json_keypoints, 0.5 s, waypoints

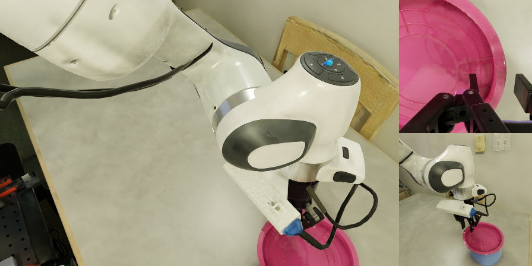R 579 -291 98, 1 0 -100, 1 100 0, 42. Camera 278 -486 677, 36 58 -73, 85 -53 0
{"arm": {"points": [578.3, -290.8, 218.5, 578.8, -321.5, 98.4, 579.3, -259.7, 98.5]}}

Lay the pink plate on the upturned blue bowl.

{"arm": {"points": [578.0, -282.8, 264.7, 578.0, -317.9, 144.6, 578.6, -246.6, 144.9]}}
